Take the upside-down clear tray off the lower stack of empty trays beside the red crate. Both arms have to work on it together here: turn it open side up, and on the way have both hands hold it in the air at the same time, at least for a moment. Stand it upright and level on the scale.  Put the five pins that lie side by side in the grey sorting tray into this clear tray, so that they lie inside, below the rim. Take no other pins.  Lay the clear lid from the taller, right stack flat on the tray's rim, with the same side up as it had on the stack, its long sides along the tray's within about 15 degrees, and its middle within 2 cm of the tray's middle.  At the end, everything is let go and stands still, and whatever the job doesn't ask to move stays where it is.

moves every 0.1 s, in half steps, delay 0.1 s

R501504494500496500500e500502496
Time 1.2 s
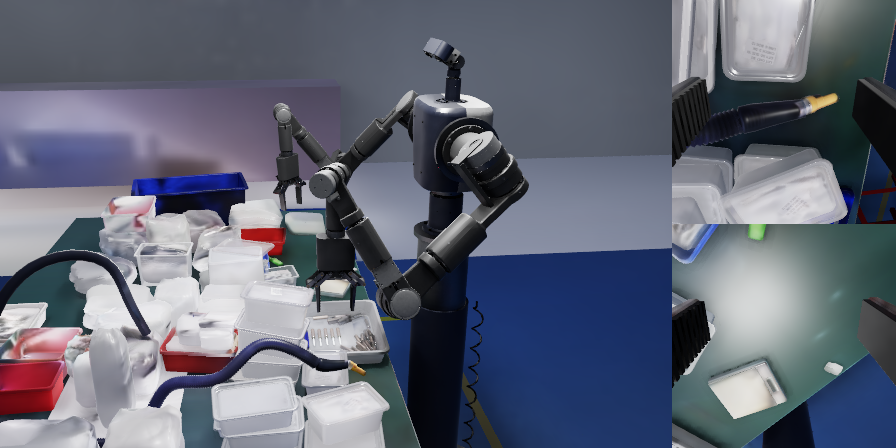C520 R460687794506600499562497578075e504662817 L500684590500600500600500510073e538664568

R500516480504486500500e504508484
R501532456508472501500e507514469
R503546430510458503500e513520453
R506556408512444503500e518526440
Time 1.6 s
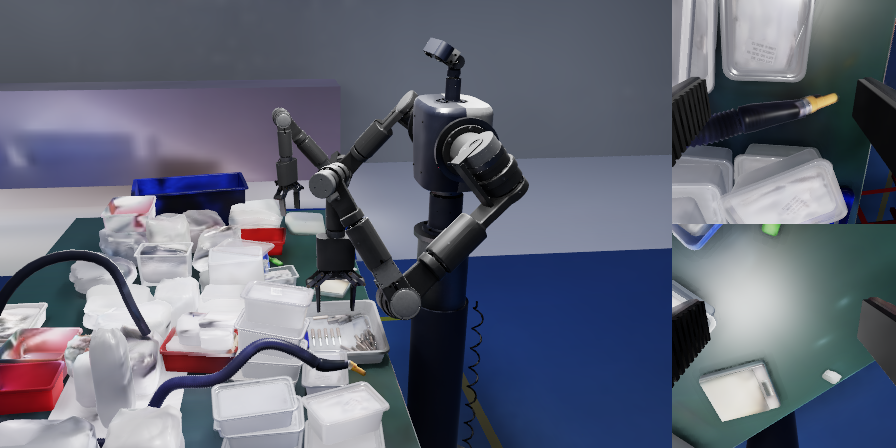C520 R460691787504600503549495587075e505664812 L500684590500600500600500510073e538664568

R510560388514432505500e522528430
R516560369515424510500e528528423
R522554353515416512500e533526417
R529544340515410514500e535522413
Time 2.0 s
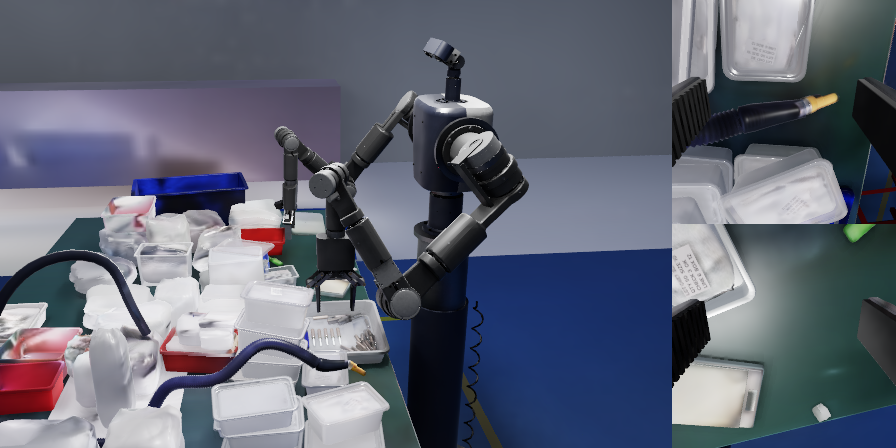C520 R460704764494599513500487599075e510669798 L500684590500600500600500510073e538664568

R534530331514408518500e537518413
R541516325514408522500e539514416
R549500324514412524500e539508418
R552486331513416526500e538504424
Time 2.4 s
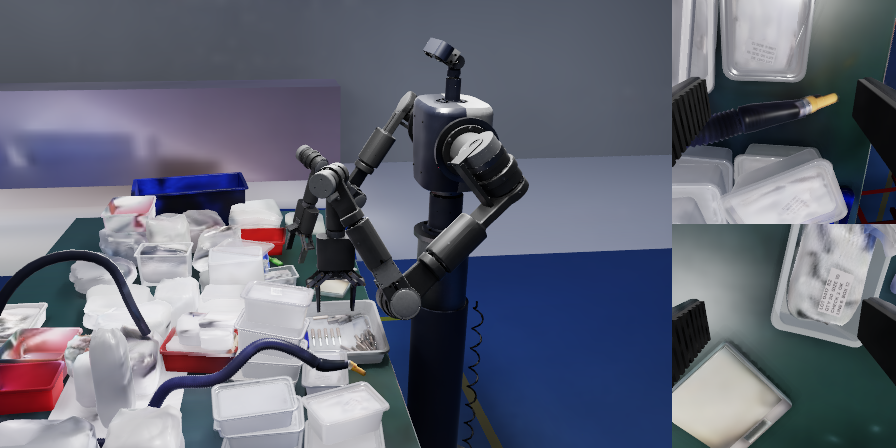C520 R466709729470595511441473576075e517673781 L500684590500600500600500510073e538664568

R555476341511424525500e535500433
R555470359509434525500e532498443
R550466385506446523500e527498455
R541472416504462519500e519498468
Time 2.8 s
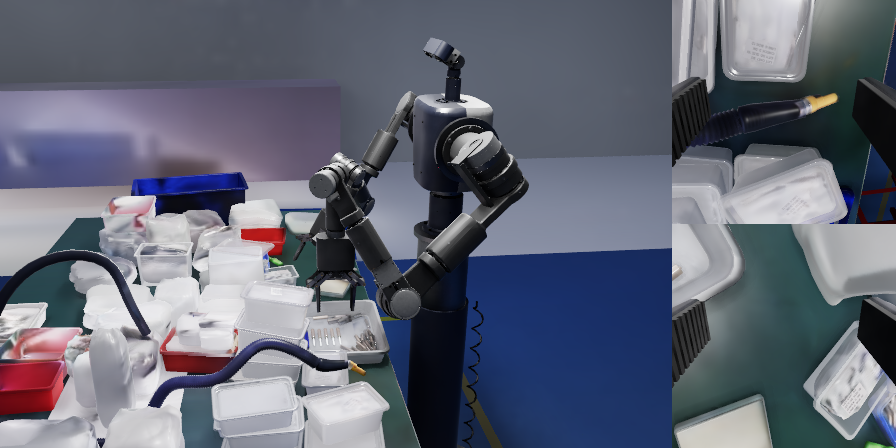C520 R476704698451587497418454534075e524673769 L500684590500600500600500510073e538664568

R525482452503480510500e510498481
R512492483502492504500e503498492
hold
R500500504
